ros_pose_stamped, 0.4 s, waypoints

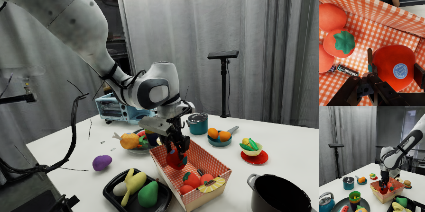R 561 -117 89, -3 0 -100, 6 100 0, 56. Camera 186 -465 464, 66 68 -31, 67 -72 -16
pose: {position: {x: 0.5612, y: -0.1167, z: 0.0892}, orientation: {x: -0.030, y: -0.999, z: 0.000, w: 0.014}}
gripper: {position: 0.0565}

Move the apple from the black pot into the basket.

pose: {position: {x: 0.5655, y: -0.1163, z: 0.0753}, orientation: {x: -0.035, y: -0.999, z: 0.000, w: 0.002}}
gripper: {position: 0.0176}
